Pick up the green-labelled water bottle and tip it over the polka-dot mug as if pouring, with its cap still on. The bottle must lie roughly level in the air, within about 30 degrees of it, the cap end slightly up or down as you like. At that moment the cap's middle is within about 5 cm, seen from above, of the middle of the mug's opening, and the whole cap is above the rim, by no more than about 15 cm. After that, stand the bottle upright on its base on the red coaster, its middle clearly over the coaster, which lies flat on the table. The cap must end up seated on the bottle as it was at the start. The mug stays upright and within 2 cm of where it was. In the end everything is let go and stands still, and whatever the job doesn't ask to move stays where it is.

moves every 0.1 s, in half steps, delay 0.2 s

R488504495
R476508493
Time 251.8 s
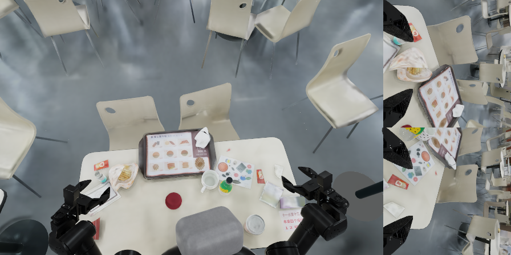C563 R612774334462556573589502545093e585769230 L397777319528558577594499467093e429766211

R449518484498490498500e500496454
R429526477496482496500e507492438
R413536464492474494500
R401536464492468492500
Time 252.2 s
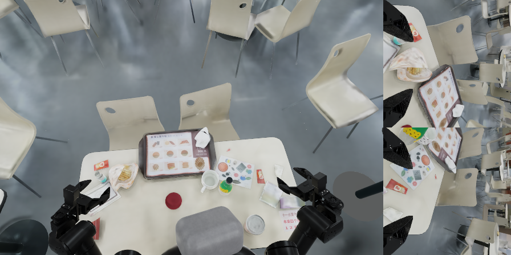C563 R603777331458557571587501550093e584769224 L397777319528558577594499467093e429766211

R395536463492466494500e523482443
R397536463492466494500e538476446
R402540458492464490500
R398536459492464492500
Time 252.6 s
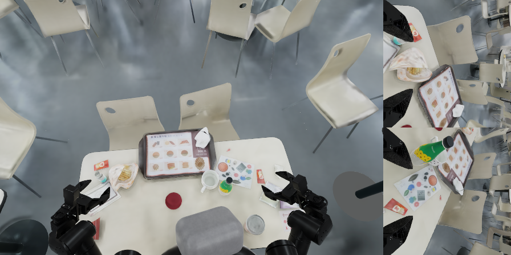C563 R583784325447563557573500568093e587766215 L397777319528558577594499467093e429766211

R407532466492466494500e549478486
R415528468494466494500e560476497
R437528473494472492500
R445522482494478494500
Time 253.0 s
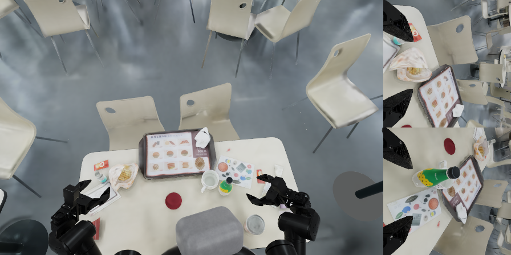C563 R565790318439568540554499584093e594763211 L397777319528558577594499467093e429766211

R464516492496486496500
R476512499498492500500
R490508502
R498504502
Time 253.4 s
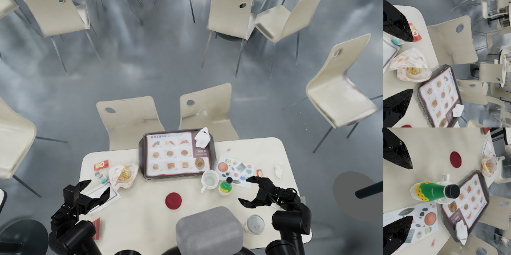C563 R557794315437571531545501589093e599761212 L397777319528558577594499467093e429766211

hold
hold
hold
R494506506
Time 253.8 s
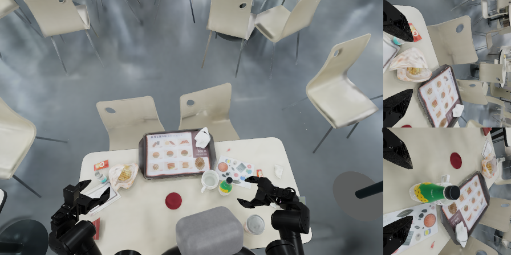C563 R556795316436571531544501590093e599762213 L397777319528558577594499467093e429766211

R486512507
R469528513
R457542518
R449548520
R449548522
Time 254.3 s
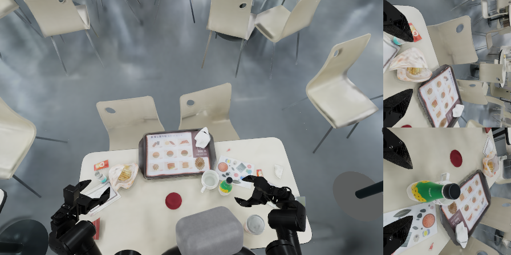C563 R552800318437571531545500589093e597763215 L397777319528558577594499467093e429766211

R455544518e493508520
R461540516e499504518
R472532511
R474524509
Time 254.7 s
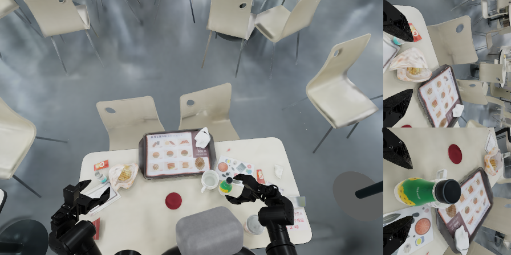C563 R542810323437571531545500590093e594765219 L397777319528558577594499467093e429766211

R482516507
R488510505
R494504504
Re510496502
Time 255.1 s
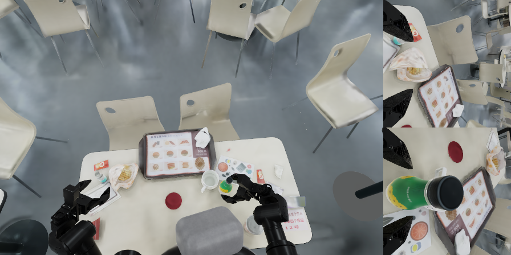C563 R539813324436571531544501590093e594765221 L397777319528558577594499467093e429766211

Re510496500
hold
hold
hold
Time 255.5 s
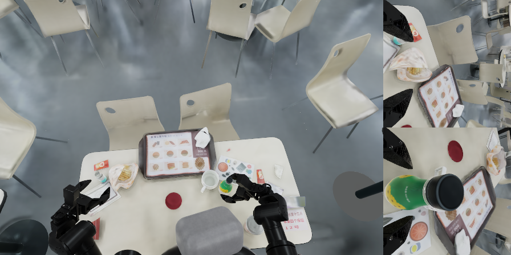C563 R539813324436571531544501590093e595765221 L397777319528558577594499467093e429766211

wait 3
R500500500500500500460
R500500500500500500460
R500500500500500500460
R500500500500500500460
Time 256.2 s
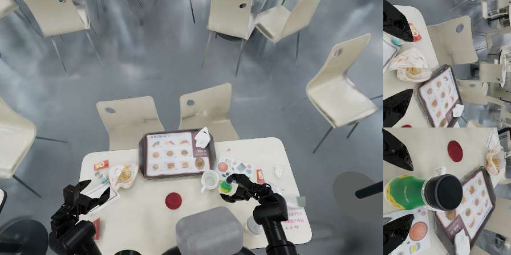C563 R539813324436571531544501590069e595765221 L397777319528558577594499467093e429766211

R500500500500500500460
R500500500500500500460
R500500498500500500460
R502490500
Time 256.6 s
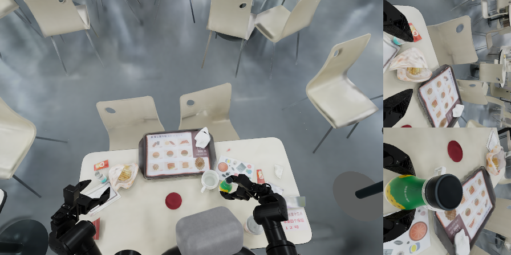C563 R539813324436571531544500590064e595765221 L397777319528558577594499467093e429766211

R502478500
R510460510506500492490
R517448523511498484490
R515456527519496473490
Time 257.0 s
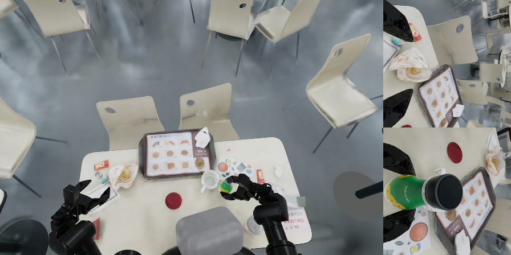C563 R540810324438572531545500589064e596765222 L397777319528558577594499467093e429766211

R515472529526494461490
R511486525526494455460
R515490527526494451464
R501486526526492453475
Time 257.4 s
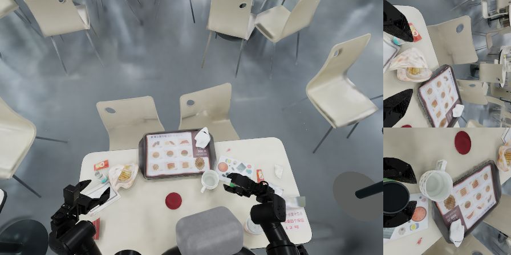C563 R545804330458580542539474588026e601763228 L397777319528558577594499467093e429766211

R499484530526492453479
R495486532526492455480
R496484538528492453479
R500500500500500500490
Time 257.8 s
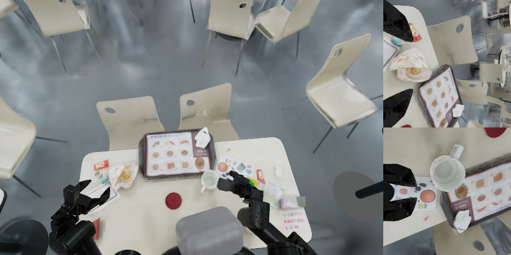C563 R547802336485581556522448582022e605762237 L397777319528558577594499467093e429766211

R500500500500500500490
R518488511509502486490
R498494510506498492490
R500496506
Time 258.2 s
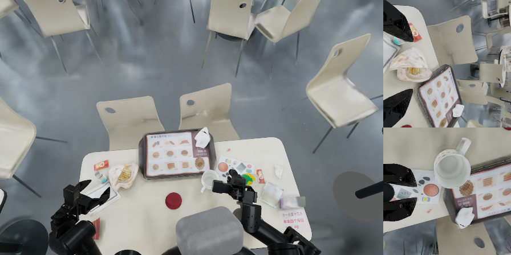C563 R548802337492580559516443580022e605761241 L397777319528558577594499467093e429766211

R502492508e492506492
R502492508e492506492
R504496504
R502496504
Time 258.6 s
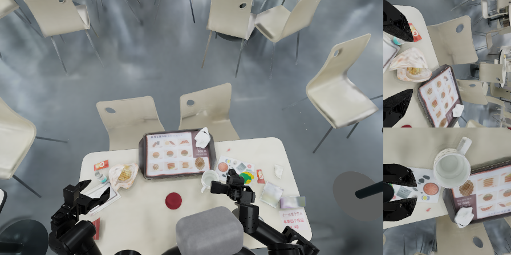C563 R547802337492580559516442580022e604762242 L397777319528558577594499467093e429766211

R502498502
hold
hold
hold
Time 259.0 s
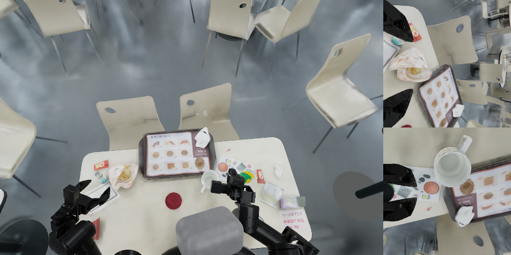C563 R548801337492580560516442580022e604762241 L397777319528558577594499467093e429766211

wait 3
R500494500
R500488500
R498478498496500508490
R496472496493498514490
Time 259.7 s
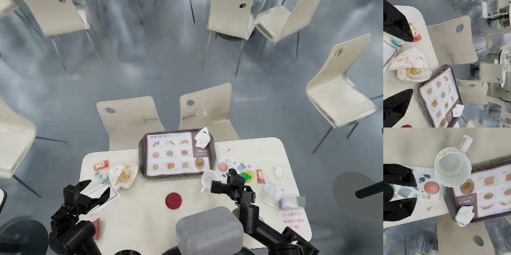C563 R548801337492580560516442580022e604762241 L397777319528558577594499467093e429766211

R500470494493498518490
R498472490491498522490
R499476486489500526490
R503474488489500526490
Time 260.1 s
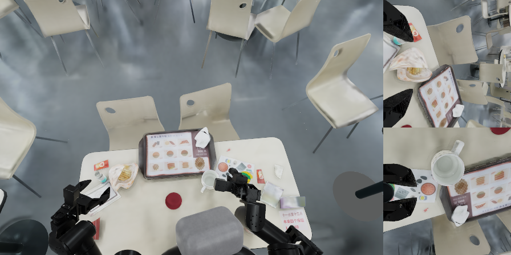C563 R546796335480582554522450584022e606761240 L397777319528558577594499467093e429766211

R505476486489500526490
R505476486489500526490
R503480482489500526490
R503482482487498525490
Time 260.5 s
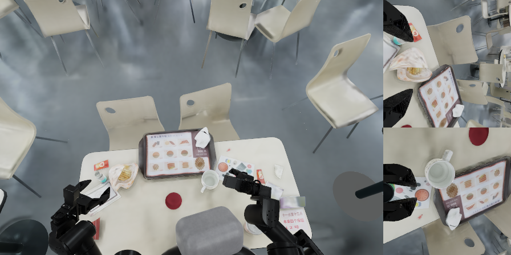C563 R545791331462580546530464588022e608760235 L397777319528558577594499467093e429766211

R501484480487498527490
R503484482487500527490
R503490482487500525490
R501490484489500524490
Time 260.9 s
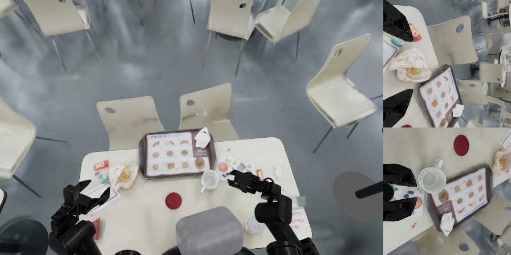C563 R545788328448576539534477591022e606761230 L397777319528558577594499467093e429766211

R499494484489500518490
R499496486491498514490
R497500488496498510490
R497504488498500506490
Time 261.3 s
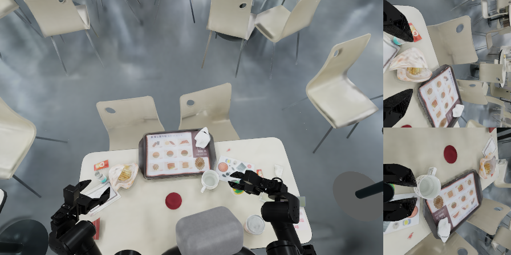C563 R545786325438571534536488592022e603762226 L397777319528558577594499467093e429766211

R494502490
R494500494
R496498496
R496498496
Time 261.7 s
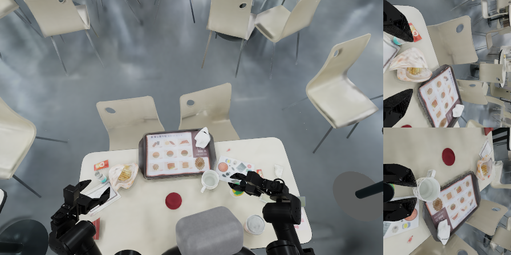C563 R545787324437570534537489592022e602762224 L397777319528558577594499467093e429766211

R494498496
R494498496
R494498496
R496500498
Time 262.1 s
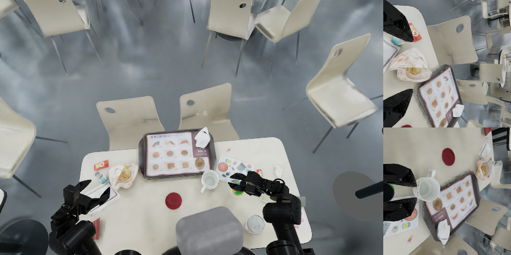C563 R545786324437570533537489592022e602762224 L397777319528558577594499467093e429766211

hold
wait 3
R500502504
R500502508
R500506510498500498490
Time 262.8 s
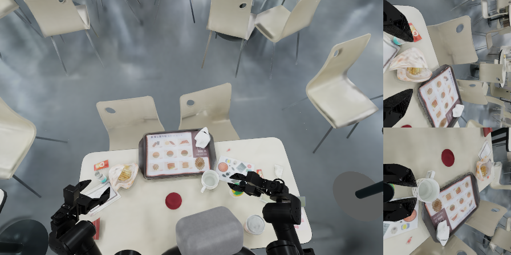C563 R545787324436570533536490593022e602762225 L397777319528558577594499467093e429766211

R497510512
R500510510
R502510508
R502506504
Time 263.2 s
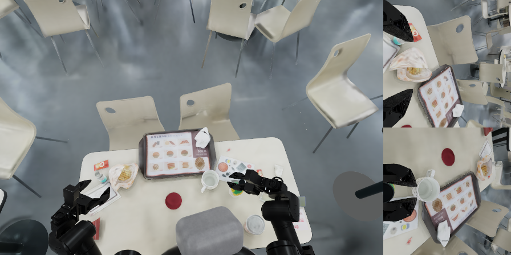C563 R544788326437570532536491593022e602763226 L397777319528558577594499467093e429766211

R502504502
hold
hold
hold
